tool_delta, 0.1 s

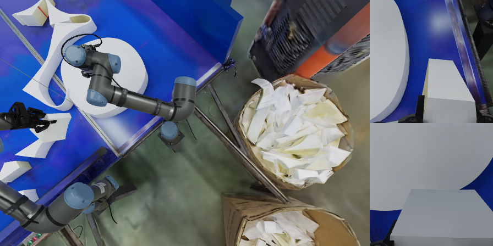R -450 913 517, -10 95 29, 94 0 35, 73. L -677 913 261, 47 82 31, 54 0 -84, 31. Camera 1481, 0 97 25, 100 0 0

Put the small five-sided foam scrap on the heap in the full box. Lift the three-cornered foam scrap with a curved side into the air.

R534538520494503515460 L500500500500500500469
